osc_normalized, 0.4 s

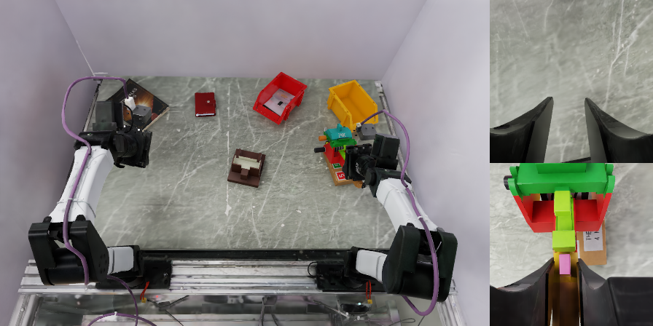R 312 -323 93, 72 11 -68, 15 -99 -1, 24. L 297 303 150, 54 -14 -83, -24 -97 0, 37. Camera -200 28 953, 52 -3 -85, 0 -100 3

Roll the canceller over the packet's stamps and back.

[-0.040, 0.301, 0.132, 0.008, -0.069, -0.107, 1.00, 0.000, 0.000, 0.000, 0.000, 0.000, 0.000, 0.16]
